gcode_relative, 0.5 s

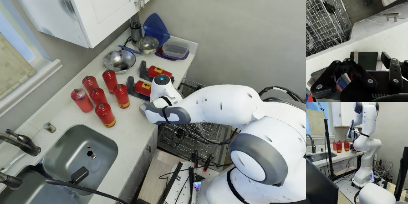R 443 -226 58, 8 -3 -100, 38 93 1, 64. Camera 249 197 878, 25 -50 -83, -89 -45 0

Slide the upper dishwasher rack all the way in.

G91 G1 X-18.5 Y7.1 Z86.3 A-0.1 B0.1 C-0.2 S88.0
